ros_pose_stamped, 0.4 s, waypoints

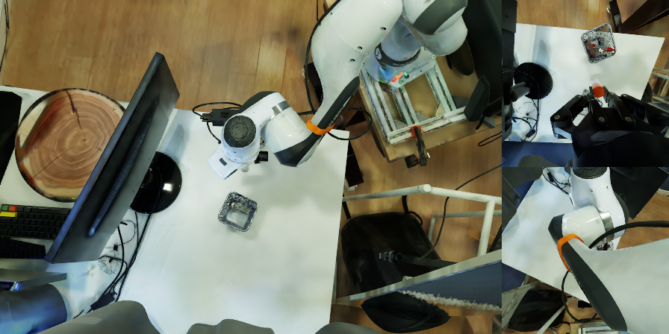R 541 177 224, 0 -1 -100, -93 37 0, 27. Camera 602 420 1529, -6 -17 -98, -94 33 0
pose: {position: {x: 0.5414, y: 0.1768, z: 0.2242}, orientation: {x: 0.562, y: -0.827, z: 0.001, w: 0.003}}
gripper: {position: 0.0267}

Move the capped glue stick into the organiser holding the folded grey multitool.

pose: {position: {x: 0.6123, y: 0.2838, z: 0.2222}, orientation: {x: 0.412, y: -0.910, z: 0.013, w: 0.038}}
gripper: {position: 0.0000}
